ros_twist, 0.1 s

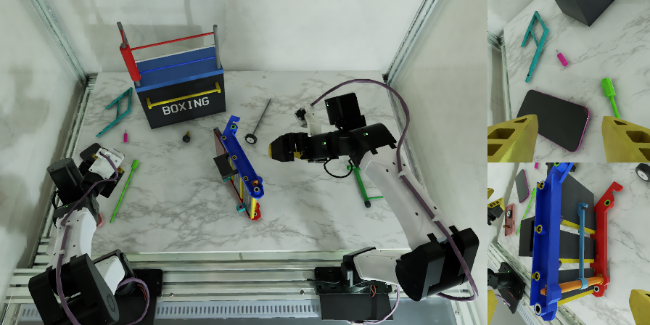R 262 -115 245, 25 72 -65, 36 -69 -63, 92. L 301 368 125, 85 -7 -52, -35 -81 -47, 44. Camera -170 -5 946, 50 -1 -87, -1 -100 1

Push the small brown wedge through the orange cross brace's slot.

right_twist: {linear: {x: 0.000, y: 0.000, z: 0.000}, angular: {x: 0.00, y: 0.00, z: 0.00}}
right_gripper: {position: 0.093}
left_twist: {linear: {x: -0.166, y: 0.124, z: -0.029}, angular: {x: -0.47, y: 0.47, z: 1.08}}
left_gripper: {position: 0.045}
